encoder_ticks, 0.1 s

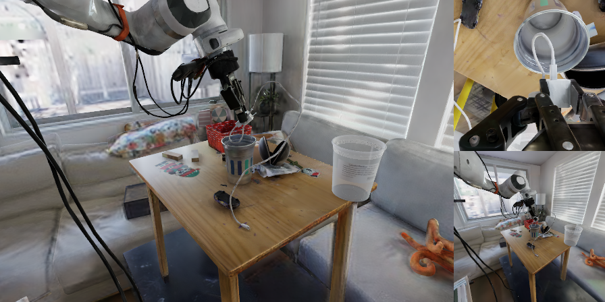R joints -2 5 9 -96 -22 110 71, 638 -9 191, 20 -31 -93, 84 55 0, 27. Camera 147 -463 367, 63 67 -38, 72 -69 -3
2021,2104,2154,950,1796,3303,2852,27

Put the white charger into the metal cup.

2042,2082,2155,837,1687,3398,2960,0
